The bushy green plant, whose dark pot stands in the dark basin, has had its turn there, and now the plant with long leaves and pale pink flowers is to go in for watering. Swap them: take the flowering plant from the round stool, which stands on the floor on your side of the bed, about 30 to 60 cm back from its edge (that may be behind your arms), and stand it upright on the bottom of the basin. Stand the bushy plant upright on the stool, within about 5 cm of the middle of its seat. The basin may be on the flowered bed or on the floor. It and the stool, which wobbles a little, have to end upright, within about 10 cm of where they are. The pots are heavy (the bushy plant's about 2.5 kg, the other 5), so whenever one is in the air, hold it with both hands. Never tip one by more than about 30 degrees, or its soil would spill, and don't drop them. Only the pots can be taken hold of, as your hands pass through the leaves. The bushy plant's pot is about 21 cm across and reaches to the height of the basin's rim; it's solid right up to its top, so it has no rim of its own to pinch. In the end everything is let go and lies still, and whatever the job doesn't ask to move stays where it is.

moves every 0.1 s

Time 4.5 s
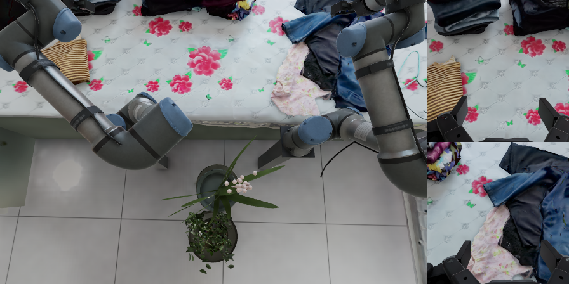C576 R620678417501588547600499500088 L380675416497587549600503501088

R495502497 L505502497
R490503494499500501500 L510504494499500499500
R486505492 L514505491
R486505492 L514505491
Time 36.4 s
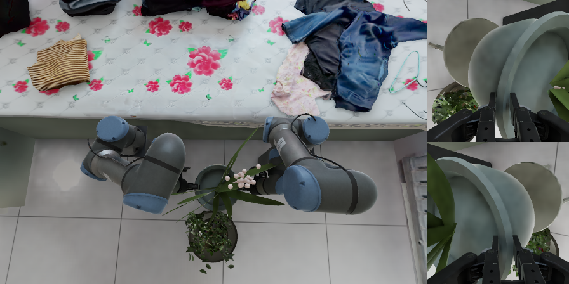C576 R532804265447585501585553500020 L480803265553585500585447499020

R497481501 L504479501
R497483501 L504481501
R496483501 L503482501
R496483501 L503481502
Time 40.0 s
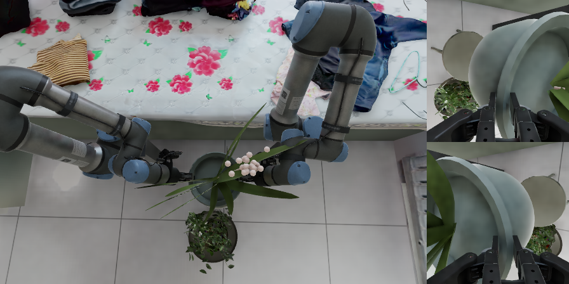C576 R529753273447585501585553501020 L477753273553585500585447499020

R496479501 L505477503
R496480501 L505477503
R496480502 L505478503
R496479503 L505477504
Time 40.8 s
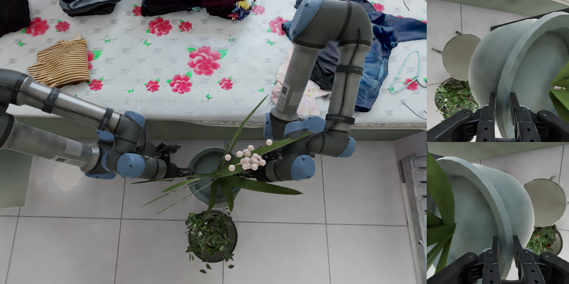C576 R528742276447585501585553501020 L477742276553585500585447499020

R496480504 L505478506
R496480505 L504478507
R496479506 L504477508
R496480506 L504477508
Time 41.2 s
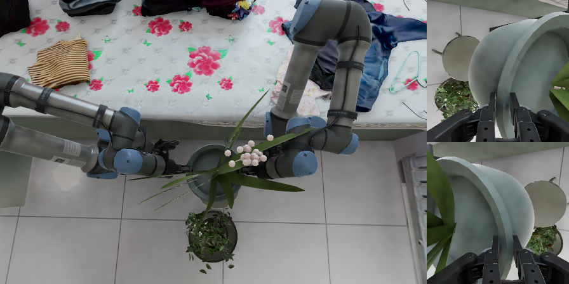C576 R528737278447585501585553501020 L476737279553585500585447499020

R496480506 L505478508
R497481506 L505479507
R497481507 L505479508
R496481508 L504479510
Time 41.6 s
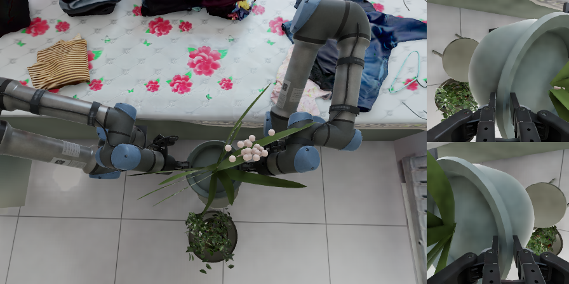C576 R528732281447585501585553501020 L476732281553585500585447499020

R496482509 L504480511
R496482509 L504480511
R497482510 L505480511
R497482509 L504480510
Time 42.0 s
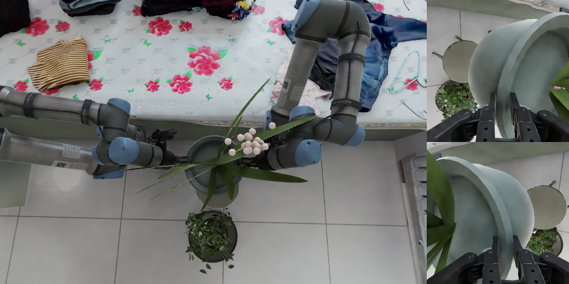C576 R528728285447585501585553501020 L476727285553585500585447499020

R497483510 L505482511
R497484511 L504482512
R497485513 L504483514
R497484512 L504483514
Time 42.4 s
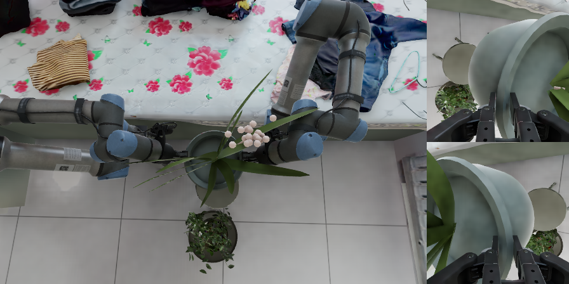C576 R527724289447585501585553501020 L476724290553585500585447500020

R497485513 L504483514
R497485512 L504484513
R497487513 L504485514
R498488513 L504487515
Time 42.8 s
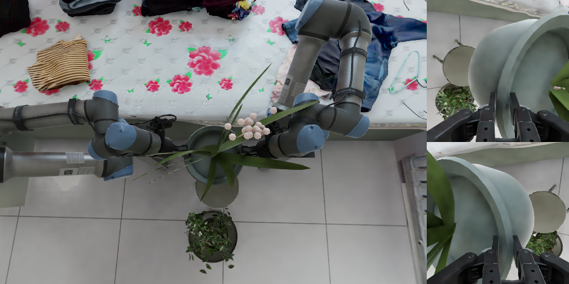C576 R527721294447585501585553501020 L475721294553585499585447500020

R497489515 L504487516
R498488515 L504487516
R498489515 L504487516
R498488513 L504488515
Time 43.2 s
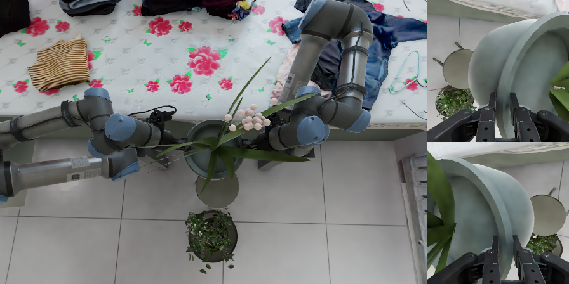C576 R527719300447585501585553501020 L475719300553585499585447500020

R497491513 L504490515
R498491514 L504491516
R498492516 L504491517
R498492516 L504491517
